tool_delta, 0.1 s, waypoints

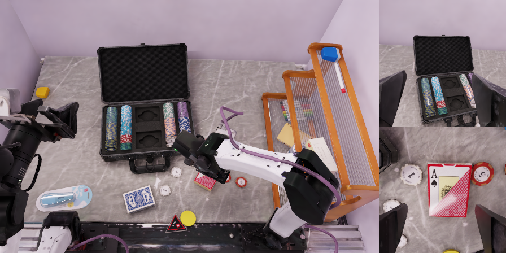R 102 879 376, 21 87 45, 88 3 -47, 86. L -270 531 370, 16 -6 98, 97 -19 -17, 86. Camera 953, 4 86 52, 100 -5 0

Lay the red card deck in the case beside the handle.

R492505513497500499500 L500500500
